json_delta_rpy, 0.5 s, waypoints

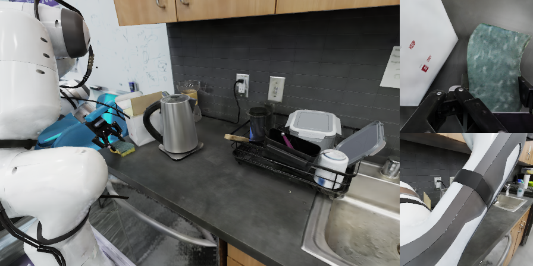R 396 384 22, 24 -55 -80, -97 -18 -17, 60. Camera -56 -413 500, 71 52 -47, 56 -82 -6

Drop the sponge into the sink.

{"arm": {"position": {"x": -2.4, "y": 0.2, "z": 3.9}, "rotation": {"roll": -0.2, "pitch": 0.0, "yaw": 0.1}, "grip": 0.20}}
